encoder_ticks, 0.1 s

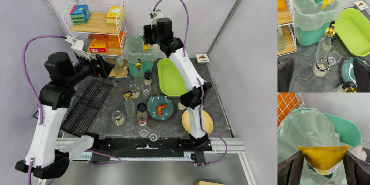R joints 26 129 147 -34 5 3, 560 -29 365, 89 37 -26, 37 -93 -6, 55. L joints -14 60 84 -35 16 -8, 289 180 432, 85 -51 -16, -48 -86 20, 84. Camera -114 17 859, 50 2 -86, 0 -100 -2
2347,3516,3716,1662,2102,2087,55,1885,2728,3007,1645,2235,1957,84

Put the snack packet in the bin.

2348,3522,3671,1703,2072,2032,52,1885,2728,3007,1645,2235,1957,84
